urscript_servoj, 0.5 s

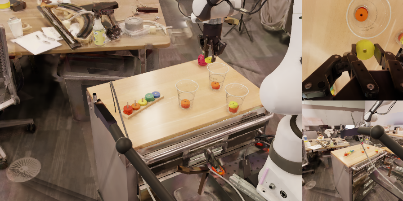R joints -21 23 11 -113 -8 134 -112, 595 -104 169, -1 -1 -100, -95 -33 2, 36. Camera -492 669 913, 73 -34 -59, -42 -91 0
servoj([-0.3590, 0.4025, 0.1982, -1.9693, -0.1356, 2.3406, -1.9500])
rq_move(149)

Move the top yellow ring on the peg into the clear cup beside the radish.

servoj([-0.4280, 0.4352, 0.1792, -1.9291, -0.1265, 2.3662, -2.0836])
rq_move(179)
